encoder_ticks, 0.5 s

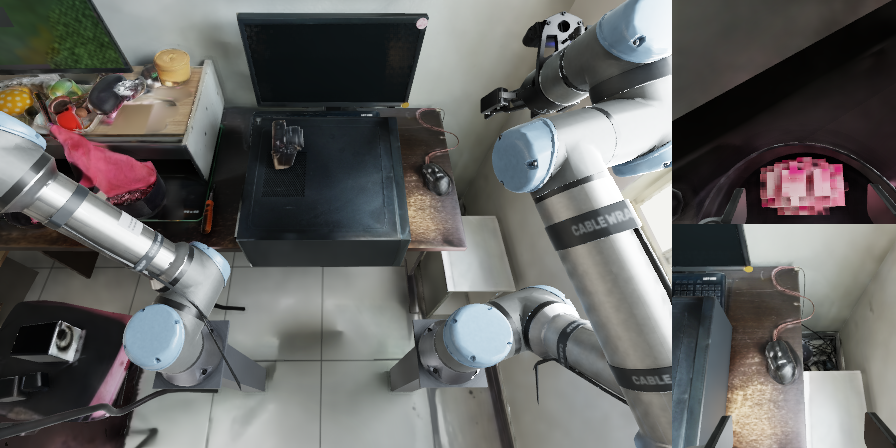R joints -72 -54 -111 -77 81 16, 379 -382 431, 49 -1 -87, -1 -100 1, 88. L joints -19 -125 -89 -60 60 103, 470 849 63, 46 -23 -86, -51 -86 -4, 84. Camera -143 -40 926, 49 0 -87, -1 -100 0
1227,1436,783,1172,2971,2225,88,1828,621,1041,1366,2728,3217,84

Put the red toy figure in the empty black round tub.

1227,1436,783,1172,2971,2225,88,1802,784,1095,1213,2822,2964,84
